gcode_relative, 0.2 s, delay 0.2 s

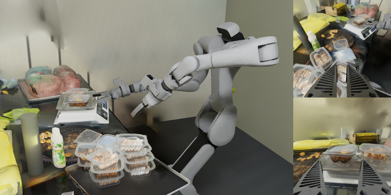R 388 -504 143, 98 -3 -20, -3 -100 0, 119. L 260 124 281, 43 -56 -71, -79 -61 0, 28. Base. Camera 579 1455 859, -25 -90 -34, -96 27 0

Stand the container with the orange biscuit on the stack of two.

T1 G91 G1 X3.5 Y-0.5 Z0.6 A0.0 B0.0 C0.0 S120.0
T2 G91 G1 X0.0 Y0.0 Z0.0 A0.0 B0.0 C0.0 S29.9
